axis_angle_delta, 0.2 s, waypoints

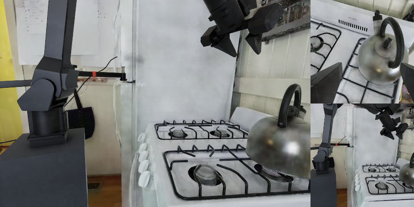R 474 -102 341, 73 2 -68, 3 -100 1, 62. Camera 78 -394 266, 41 90 -17, 91 -41 3

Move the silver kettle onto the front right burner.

position: 4.6 -3.6 -2.4; rotation: -0.06 0.15 0.99 3.0; gripper: 5.3
